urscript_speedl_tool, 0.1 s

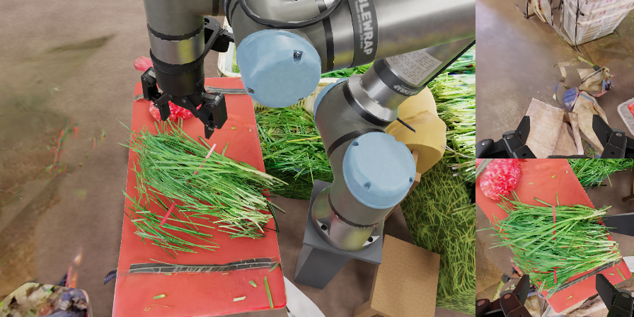R -90 485 398, -3 100 0, 90 3 -43, 88. L -322 266 -338, -47 87 14, 29 1 96, 87. Camera 1120, 0 83 56, 100 -1 0

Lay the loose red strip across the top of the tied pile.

speedl(in_tool([-0.006, 0.001, -0.035, 0.00, 0.00, 0.00]), a=5) # right
rq_move(0) # right
speedl(in_tool([0.000, 0.000, 0.000, 0.00, 0.00, 0.00]), a=5) # left
rq_move(1) # left
